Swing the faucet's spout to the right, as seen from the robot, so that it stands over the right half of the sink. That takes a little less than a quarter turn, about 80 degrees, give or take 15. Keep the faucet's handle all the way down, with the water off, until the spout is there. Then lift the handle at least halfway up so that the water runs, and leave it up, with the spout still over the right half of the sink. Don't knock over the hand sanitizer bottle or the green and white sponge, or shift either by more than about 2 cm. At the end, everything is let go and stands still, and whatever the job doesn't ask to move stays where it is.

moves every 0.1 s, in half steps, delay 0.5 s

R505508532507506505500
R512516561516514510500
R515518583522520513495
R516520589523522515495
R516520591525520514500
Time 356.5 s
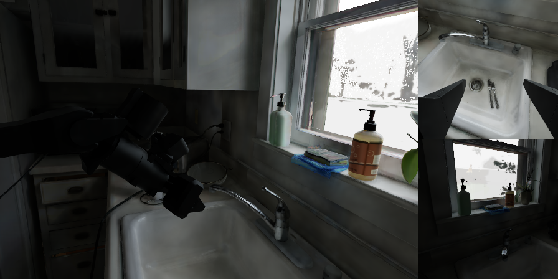C513 R486560367561565546562497422087

R517520593525520514500
R517520593525520514495
R517520593525520514495
R518520590525520514495
R518518590525522514500
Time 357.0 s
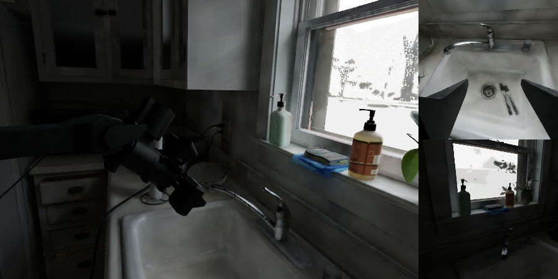C513 R489565384561564547550514415080

R517518593525520514495
R517520593523520515500
R517520595525520516500
R517520597525518516500
R524526587520516513495
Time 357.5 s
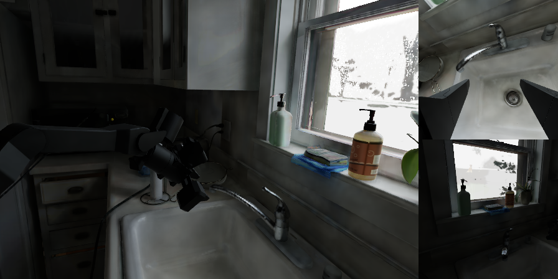C513 R493571407561562548531537412073

R530530578516512510495
R537532555509508505500
R537532541505504503500
R523518521
R509506507
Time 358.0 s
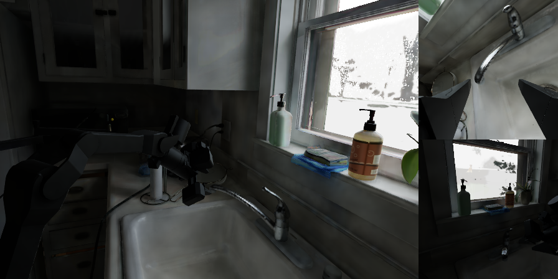C513 R497578431562561549510557418069

R500496500
hold
R500496498
hold
hold
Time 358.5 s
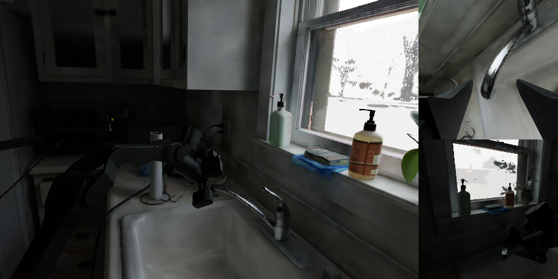C513 R505585442562561549503561421065

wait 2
R517508516502500498500
R533524529
R537530531502498498500
R534530523
R517522495497494494500
R504518471495492493500
R495514456491488493500
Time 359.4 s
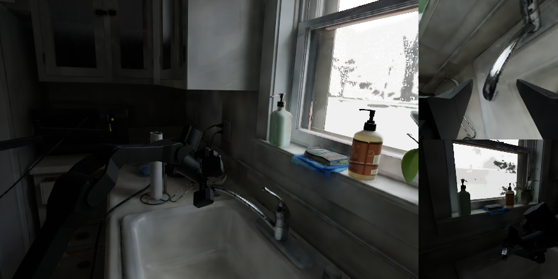C513 R506586444563560550503562421065

R492510451491488493500
R494506438486484488500
R493506428481480485500
R498504423477476483500
R504504420477476483500
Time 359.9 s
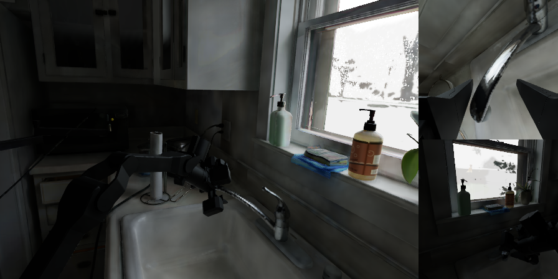C513 R511592443562559552509560421065

R510506420477476483500
R516504419477478481500
R524504419475478482500
R528504419475480482500
R536506421475480480500
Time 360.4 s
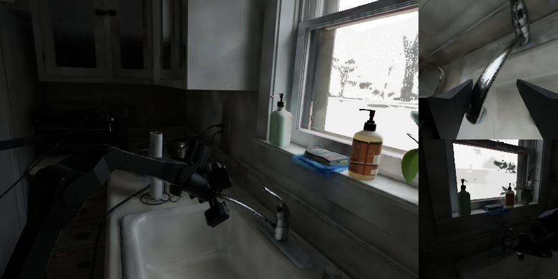C513 R509591427559559555530548417066

R541504425475480480500
R551504427475480482500
R556500431475480482500
R556494445479480481500
R555496453481482483500
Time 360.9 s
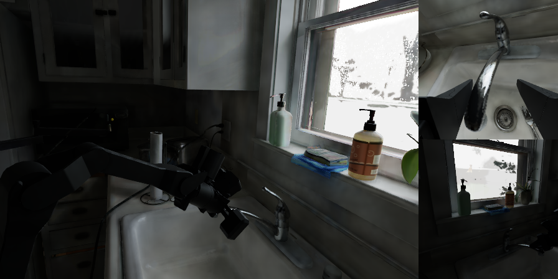C513 R515590407558559556553526419066

R549496464484486486500
R542494473486488488500
R528476484493494493500
R515454492497498494500
R507444507503506495500
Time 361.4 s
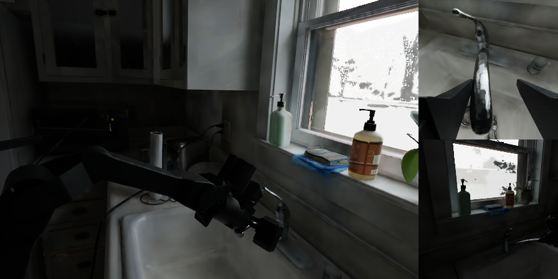C513 R528590390557561555568501427066

R507442517509512495500
R499462543513518492463
R493478560517522491463
R484494581519522489460
R482500590519524489478
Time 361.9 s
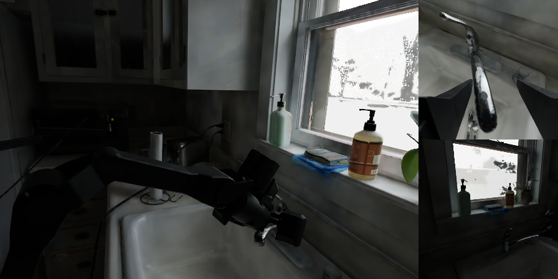C513 R536585386558560554573490432066

R482500592517524489500
R482498594517522489500
R486504581513516492500
R487512571509512495500
R491522558506506497500
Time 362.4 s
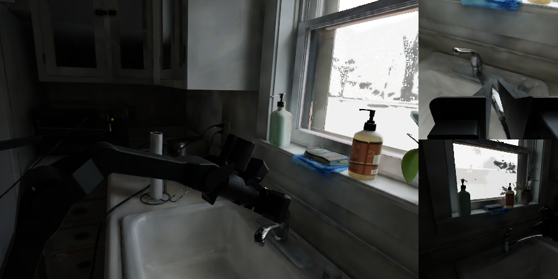C513 R535578400572549550560494420007

R494526550
R496516527
R500504510
R500498502
hold
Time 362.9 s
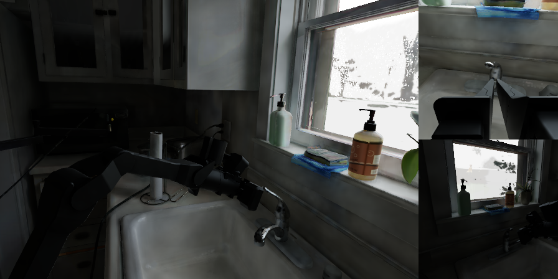C513 R531580421582538543547498412004

hold
hold
hold
R518506499
R536512498498502500500
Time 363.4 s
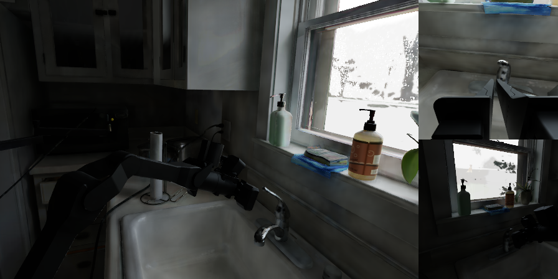C513 R530582426582538543547498412004

R544510499
R541506502
R535500503
R531494503
R529490502
R527490502502500498500
R527486502501500496500
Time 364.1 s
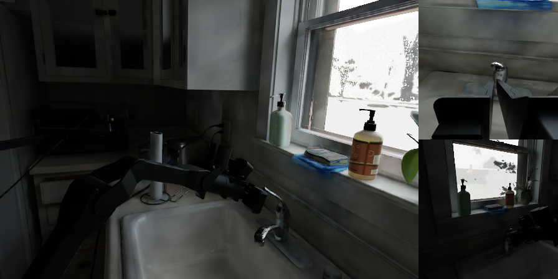C513 R537585425583538541545498411004

R527486502503500493500
R527486502503500493500
R527488502
R516492501
R506492499
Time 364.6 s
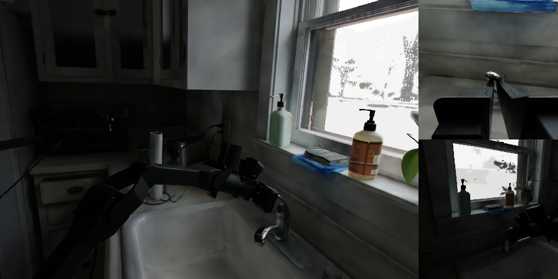C513 R544584426583538541546498411004

R477498497500498498513
R455496495500498500513
R439488485500496502528
R435482476497492505520
R434474466495490507539
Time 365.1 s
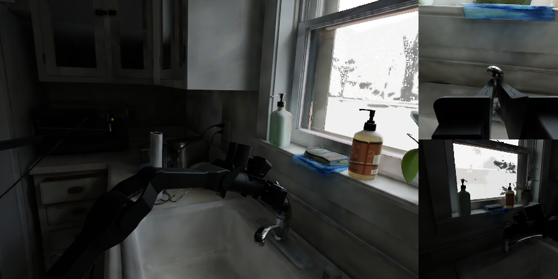C513 R550582427584535542545498411004

R431470460495488509525
R438472465495488509534
R449478472495488509516
R471488484497494505509
R491494495
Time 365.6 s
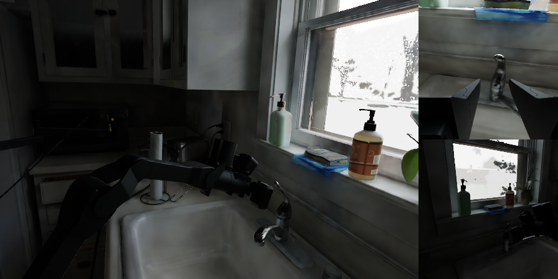C513 R537579423581537545549498413047

hold
hold
hold
hold
hold
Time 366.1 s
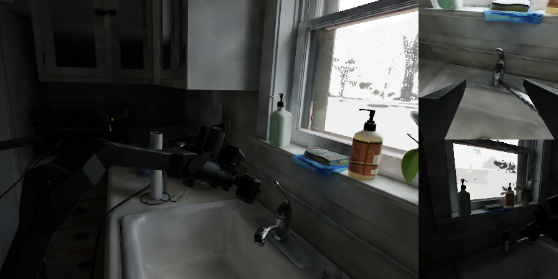C513 R525574417575544550556499417086

hold
hold
hold
hold
hold
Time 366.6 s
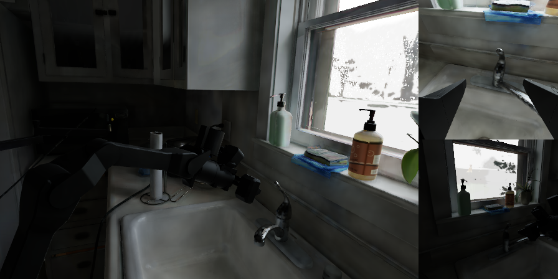C513 R525574417575543550556498417086

hold
hold
hold
hold
hold
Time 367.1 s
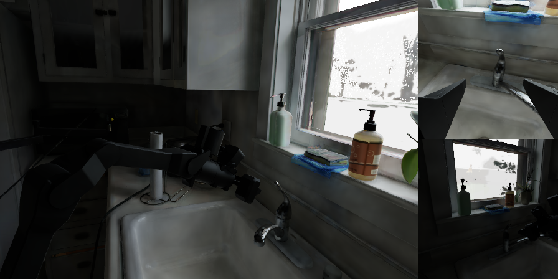C513 R525574417575543550556498417086

hold
hold
hold
hold
hold
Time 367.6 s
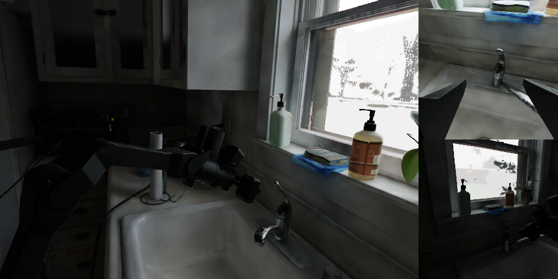C513 R525574417575543550556498417086

done
